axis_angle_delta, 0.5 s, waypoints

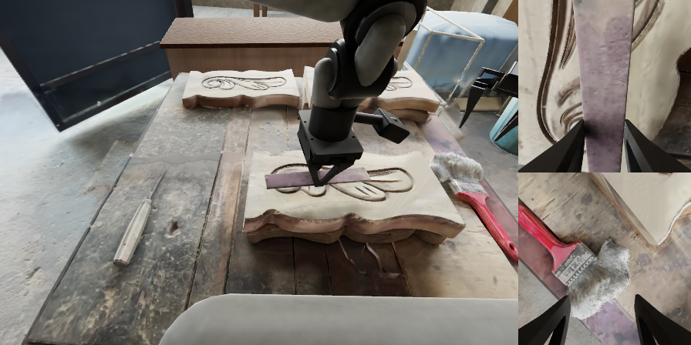R 442 -336 134, -23 20 -95, 67 75 0, 53. L 353 -36 103, -1 0 -100, -99 -12 1, 30. Base. Camera 63 57 407, 69 1 -72, 2 -100 1

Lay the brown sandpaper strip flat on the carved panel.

right position: 0.0 0.0 0.0; gripper: 5.4
left position: 1.8 -4.1 -0.2; rotation: -0.30 -0.94 -0.17 0.7; gripper: 2.5
base: 0.0 0.0 0.0
